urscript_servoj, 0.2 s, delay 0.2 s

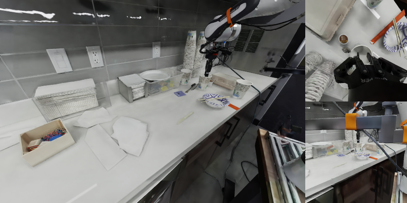R joints -11 20 -30 -102 11 119 -61, 498 -389 120, -2 2 -100, -26 97 3, 36. Camera 388 502 402, 46 -71 -54, -84 -55 1
servoj([-0.2006, 0.3535, -0.5195, -1.7817, 0.1994, 2.0758, -1.0575])
rq_move(151)

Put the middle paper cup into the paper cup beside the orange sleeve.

servoj([-0.2053, 0.3723, -0.5145, -1.7956, 0.2124, 2.1331, -1.0667])
rq_move(111)
